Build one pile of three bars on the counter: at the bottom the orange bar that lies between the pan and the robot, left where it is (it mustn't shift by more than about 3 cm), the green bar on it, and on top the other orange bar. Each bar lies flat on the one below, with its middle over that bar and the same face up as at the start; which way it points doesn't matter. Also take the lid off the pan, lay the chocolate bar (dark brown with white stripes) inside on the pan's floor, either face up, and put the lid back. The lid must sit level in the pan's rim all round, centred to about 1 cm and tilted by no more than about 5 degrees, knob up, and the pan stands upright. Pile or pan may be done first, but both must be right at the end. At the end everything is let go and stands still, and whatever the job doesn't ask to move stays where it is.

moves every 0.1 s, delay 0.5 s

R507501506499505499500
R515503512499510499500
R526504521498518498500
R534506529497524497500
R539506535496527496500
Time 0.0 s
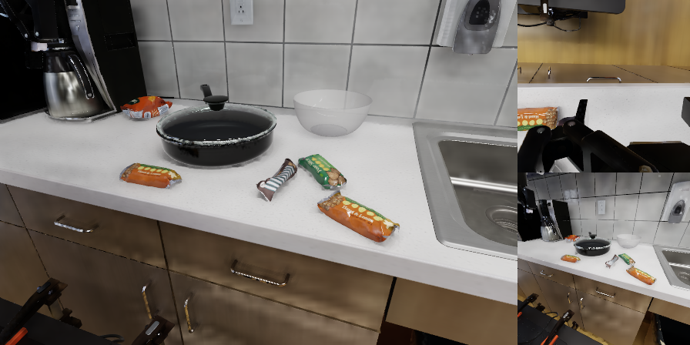C528 R407518367474596497407476526087e415430251

R541506537496528495500
R542506539495528495500
R541506539495528495500
R541506539495528495500
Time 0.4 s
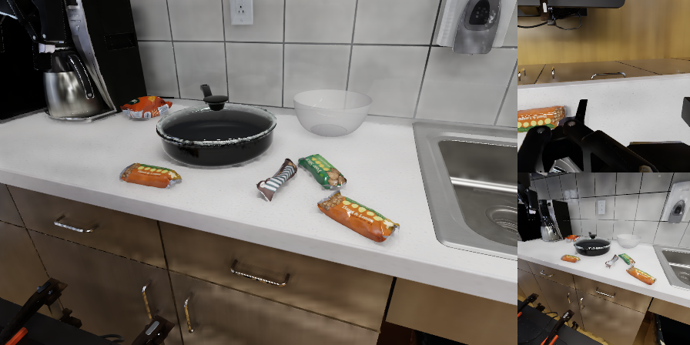C528 R411519369474597499410476536087e415430253

R540506539495528495500
R540506539495528495500
R541505539495528495500
R541505539495528495500
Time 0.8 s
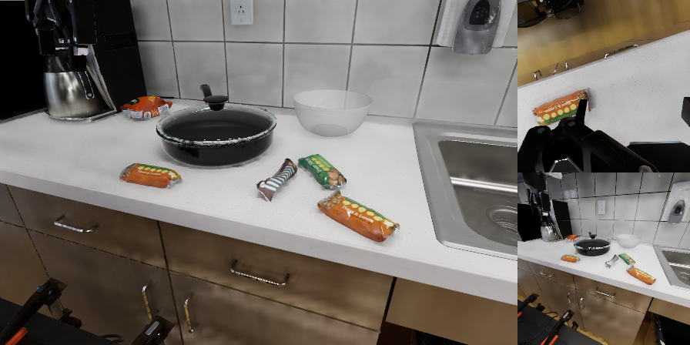C528 R423522378477597503423480560087e415428261

R541506539496528495500
R541506540496528495500
R541507540496528495500
R541507540495528495500
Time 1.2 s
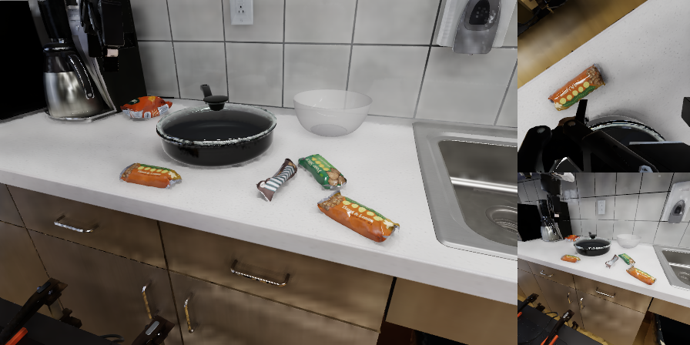C528 R434524387481598505442485580087e417427272

R541508540495528495500
R541509540496529495500
R542510540496529495500
R542512539496529495500
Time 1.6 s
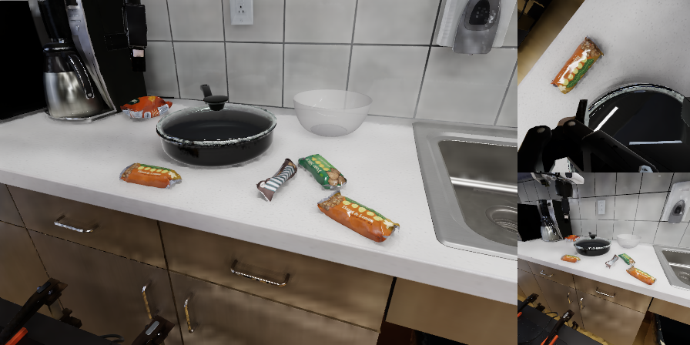C528 R445526397486599506467490594087e421427282

R540513537496527496500
R531510530497520497500
R526510525497517497500
R523509521497516497500
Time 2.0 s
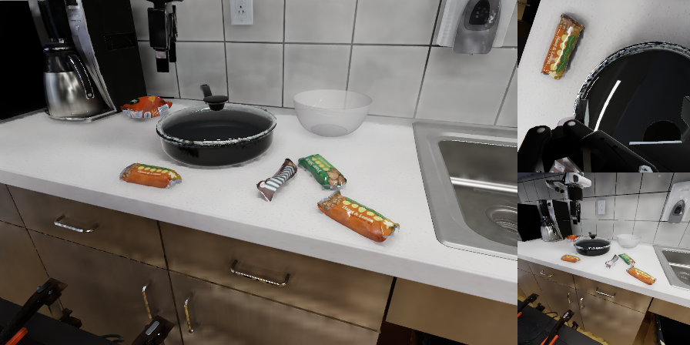C528 R456528406492600504494495600087e426429293

R520508518497515497500
R518507516497513497500
R515505513498510498500
R511505510498508498500
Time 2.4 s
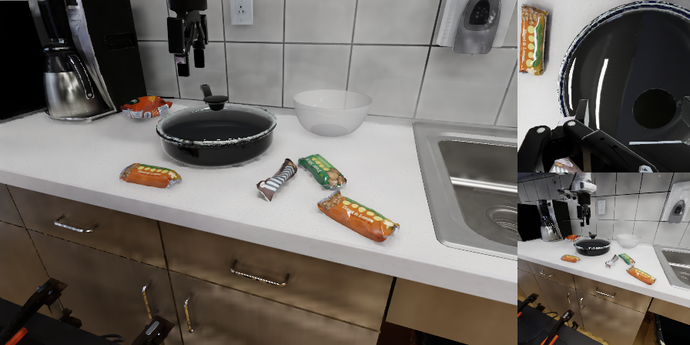C528 R466532414495600503518498598087e430433303

R509505508498507498500
R507506507498507497500
R507506506498507497500
R507507507498507497500
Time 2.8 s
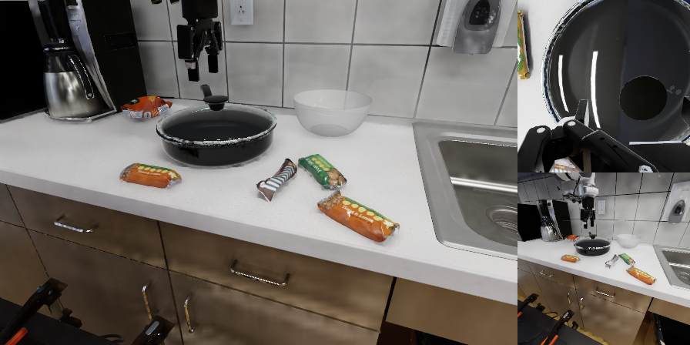C528 R471536419497600502532499595087e433436309

R506505507499506498500
R505502507499504498500
R505500506499502498500
R504498506
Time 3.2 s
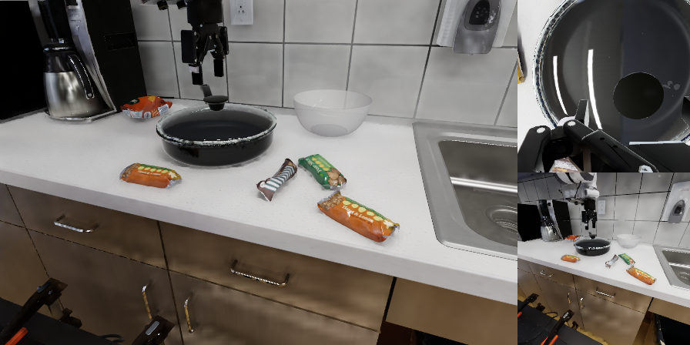C528 R472538420498600501538500593087e434437311

R504498505
R503498504
R502499503
R501499501
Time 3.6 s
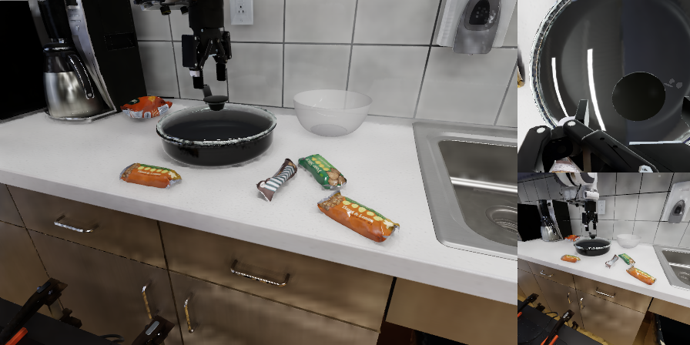C528 R473540420498600500542501591087e435438313

R501500500
hold
R500500498
R499499498
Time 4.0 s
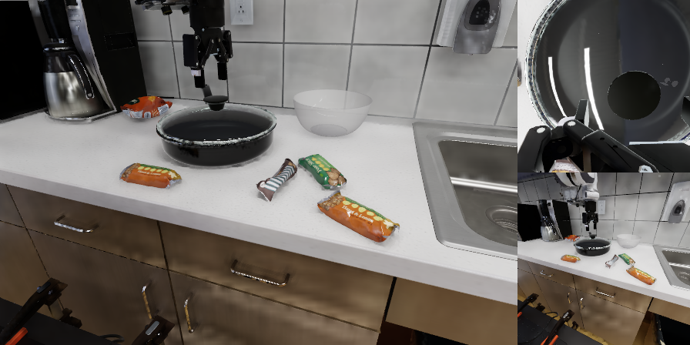C528 R474540422499600500542500591087e435438313

R499499498
hold
hold
hold
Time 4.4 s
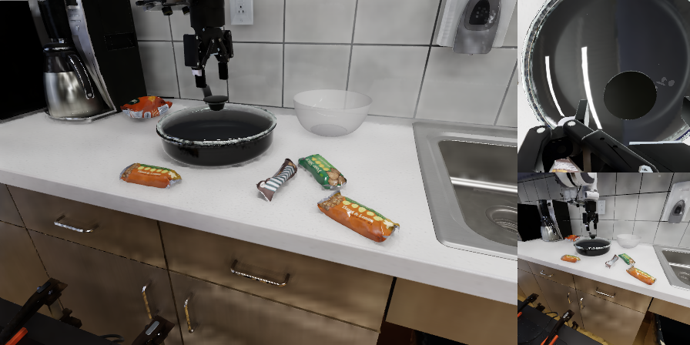C528 R474540422500600500543500590087e435439314

R500505500
R501511501
R501519501
R502526502
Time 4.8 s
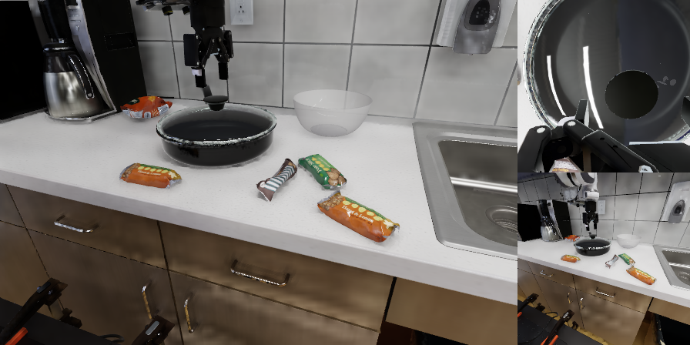C528 R474540422500600499543501590087e435439314

R502526502
R502524503
R502518503503500499500
R502513503503500499500
R501508502504500498500
R501506502504500498500
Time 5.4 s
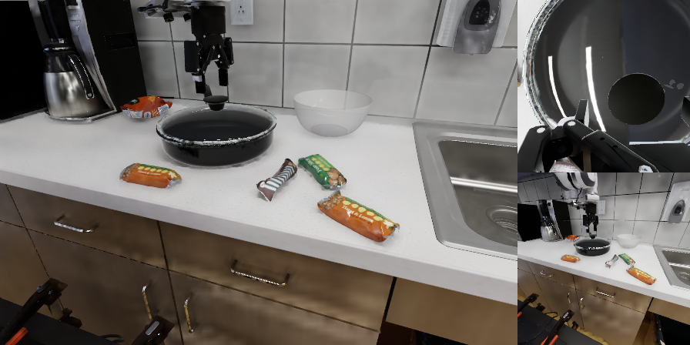C528 R474544421499600497543503590087e435440316

R501505501503500499460
R501504501503500499460
R501503501503500499460
R501503501503500499460
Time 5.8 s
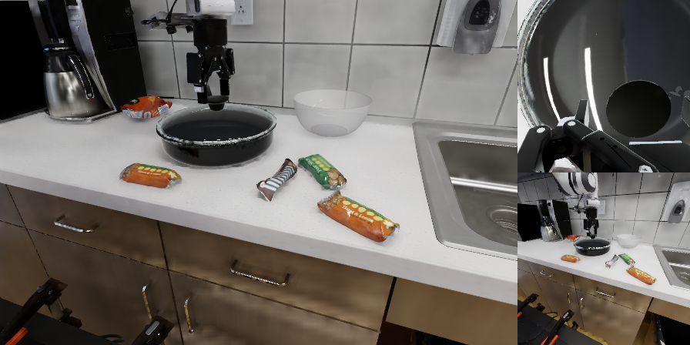C528 R474549422499600497543503590087e436441318

R500503500502500499460
R500502499502500499460
R500502499502500499460
R500502499502500500460
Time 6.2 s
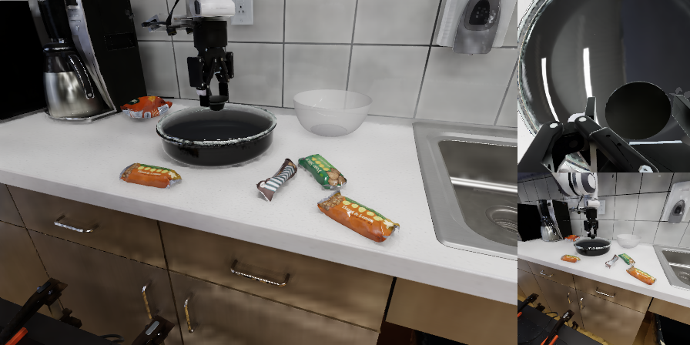C528 R474549422499600498543503590069e436441318

R500502499
R500502499
hold
hold
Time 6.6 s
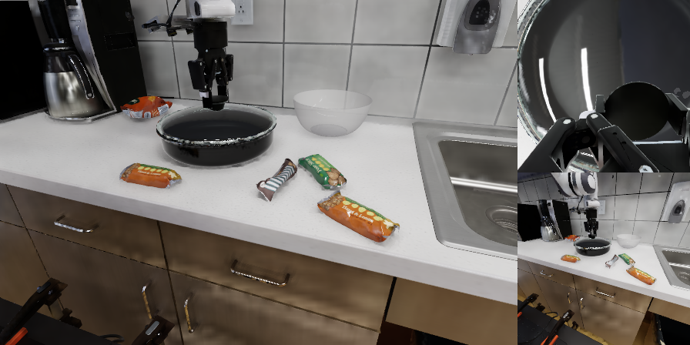C528 R474549422500600499543501590059e436441318

R500497499
R500491499
R500481499
R500470499
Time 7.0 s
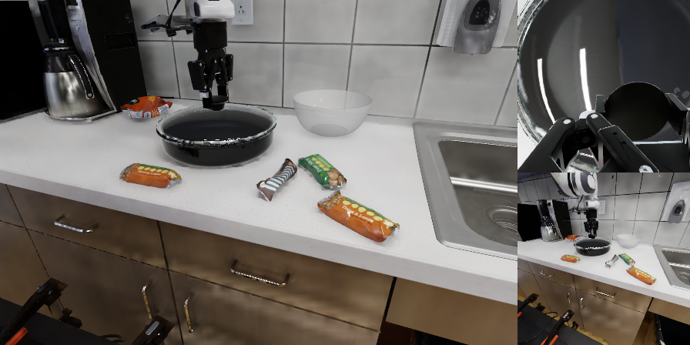C528 R474550422500600500543500590059e436441317

R500463499
R499455499
R498459498
R497466498
R497473499
R497479499
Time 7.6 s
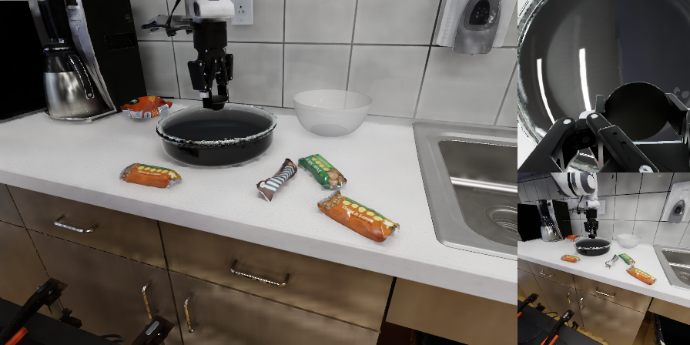C528 R475549423500600500543499590059e436441317

R498480500
R498482500
R498487499
R498493498
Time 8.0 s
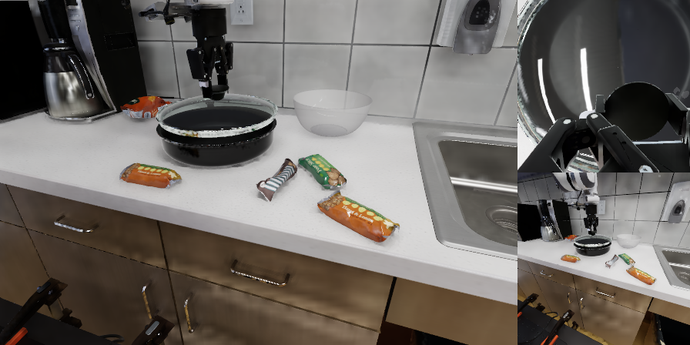C528 R475543422501600502543498590059e435439314

R498500498
R498503499
R498504500
R499504501
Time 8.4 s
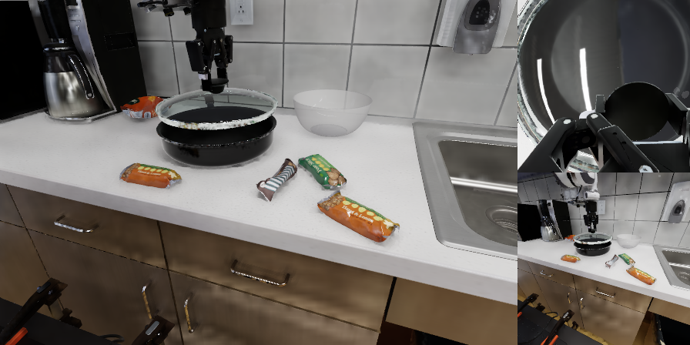C528 R475539423501600501543499590059e435439314

R500503501
R500503501
R491501500
R482499500
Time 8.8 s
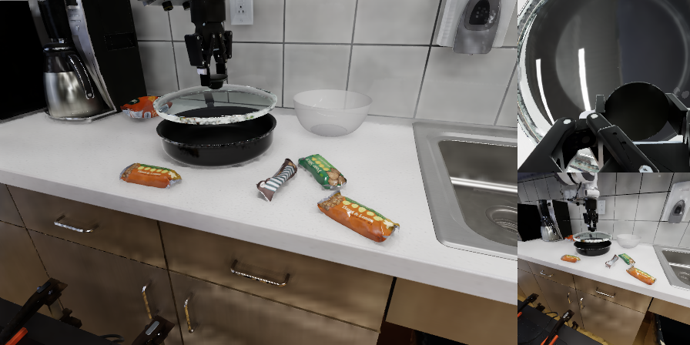C528 R475537422500600500543500590059e434438313

R468495499
R457492498
R454490495
R451487493500503498490
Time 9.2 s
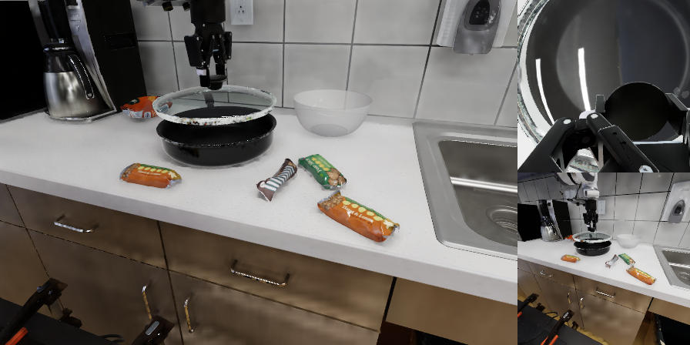C528 R474538422500600500543500590059e434438313

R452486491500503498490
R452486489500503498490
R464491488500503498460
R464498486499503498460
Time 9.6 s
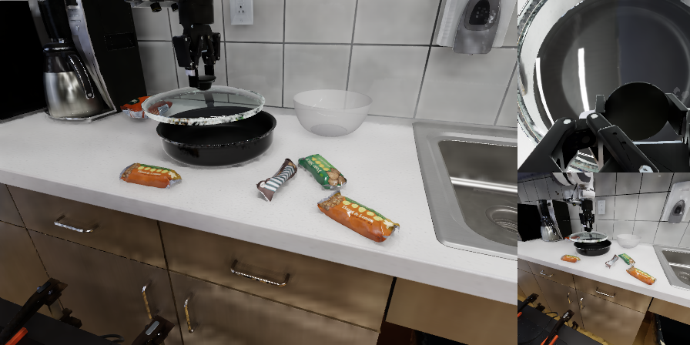C528 R466538423499600500541501591059e432438313

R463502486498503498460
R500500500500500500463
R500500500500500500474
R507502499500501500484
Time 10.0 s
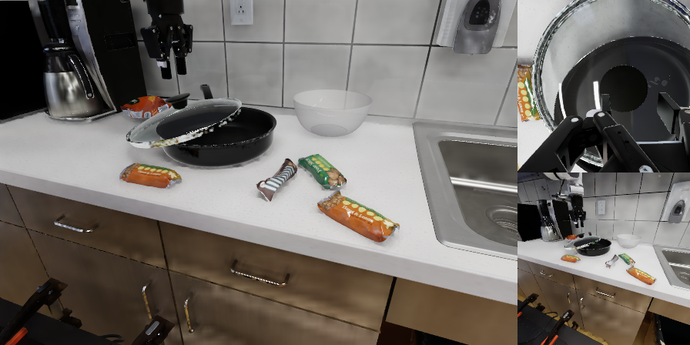C528 R451532424499600501540499591046e428435310

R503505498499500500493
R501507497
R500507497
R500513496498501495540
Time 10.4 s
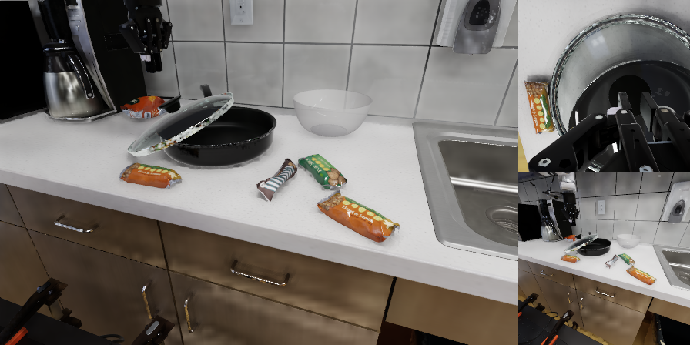C528 R443529424499600502540498592012e425434307

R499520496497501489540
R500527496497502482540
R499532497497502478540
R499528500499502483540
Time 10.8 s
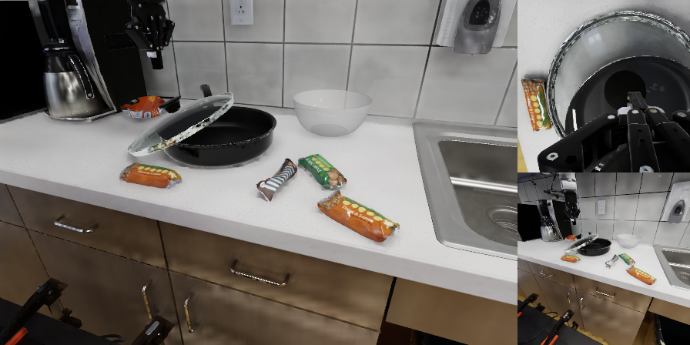C528 R444529424499600503540498591001e426434307

R500527502500502484540
R504524503501502485540
R506523503501502485537
R504521503501502487528
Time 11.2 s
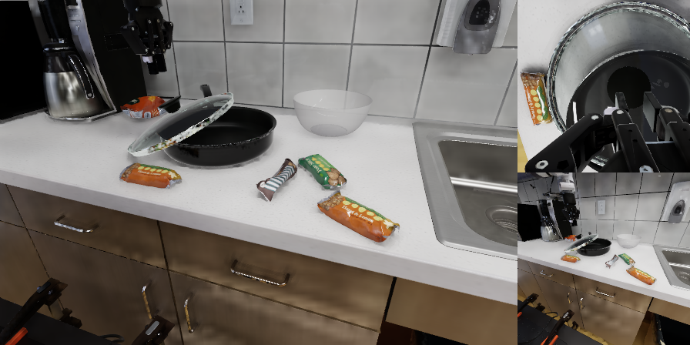C528 R444531423508600500540497592027e425434307

R504519504501501488518
R505518504502501488509
R506518503501501488500
R506518502501501489500
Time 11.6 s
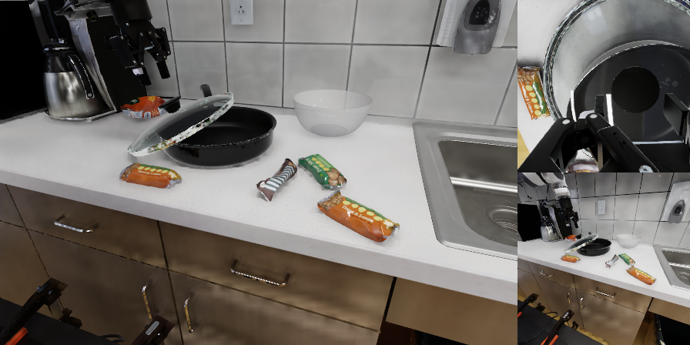C528 R444536422523597497540494591065e423435310

R504516502501500491500
R503513502501500493500
R502510501502500495500
R502508501502500496500
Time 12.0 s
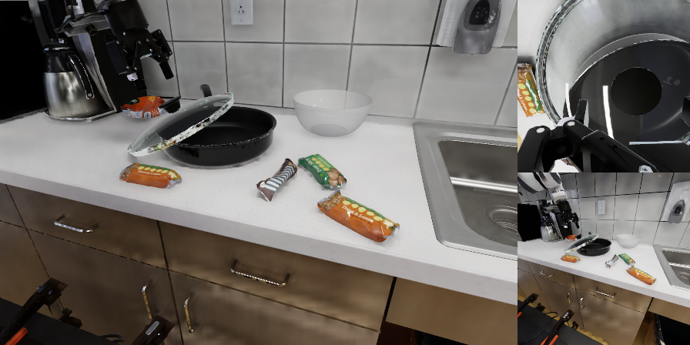C528 R444540422532595496540490591088e422436312

R502508501502500497500
R502508501502500497500
R501507502502500498500
R500506502
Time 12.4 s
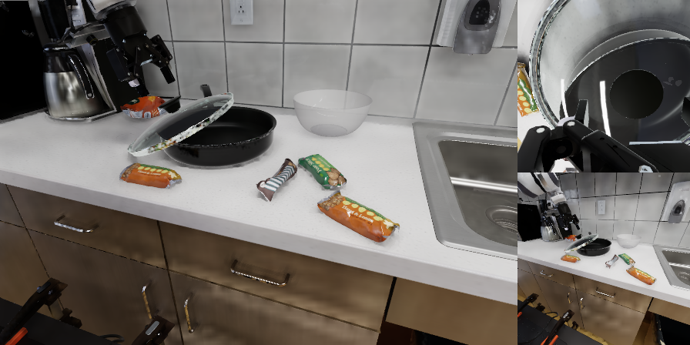C528 R445542422538592495540488591088e421437313

R500504502
R500502502
hold
hold
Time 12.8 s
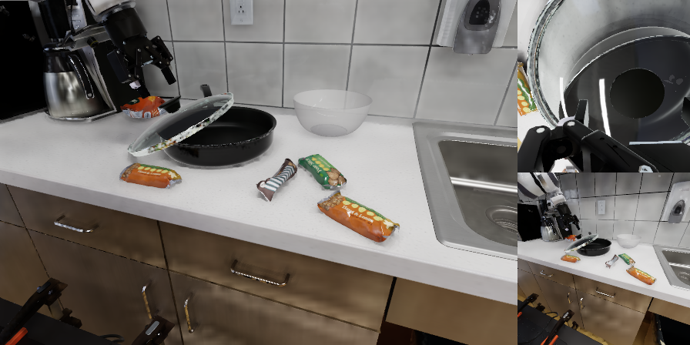C528 R446543422540592496540487591088e421437314

hold
hold
R505505502
R509512504
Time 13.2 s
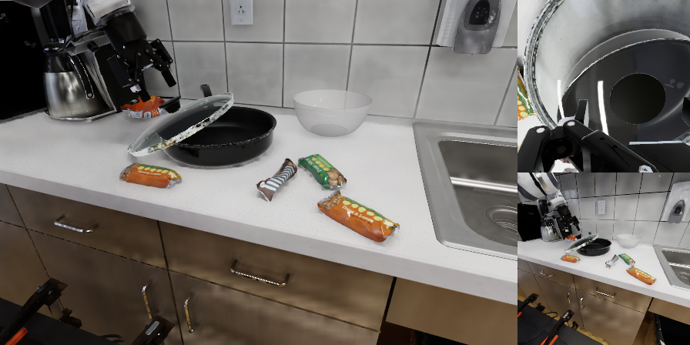C528 R446544422540591497540486591088e421437314

R511516504
R511519503
R508516502
R506512501
R504507500
R503503500
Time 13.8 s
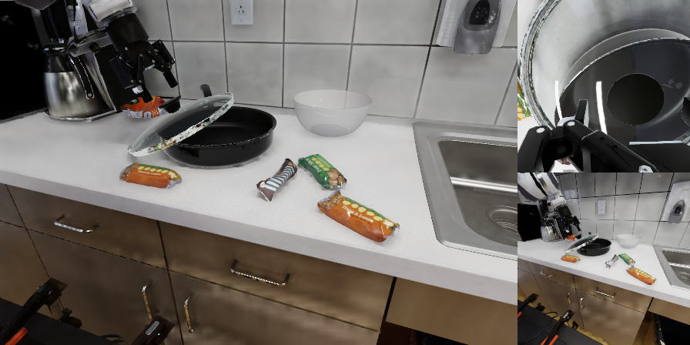C528 R447545423540591497540485591088e421437315

R502501500501500500460
R502500499501500500460
R502501499501500500460
R502500498500500500460
